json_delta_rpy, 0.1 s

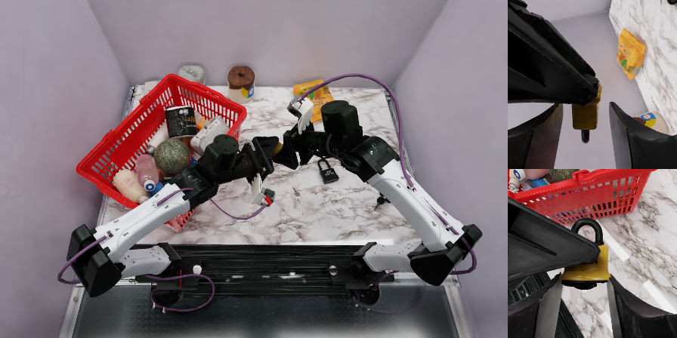R 258 -31 313, 41 77 -49, 80 -57 -22, 49. L 268 -7 308, 39 -87 -30, -6 30 -95, 49. Camera -151 56 973, 47 -2 -88, 0 -100 2

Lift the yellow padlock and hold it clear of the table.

{"right": {"grip": 0.07}, "left": {"grip": 0.09}}
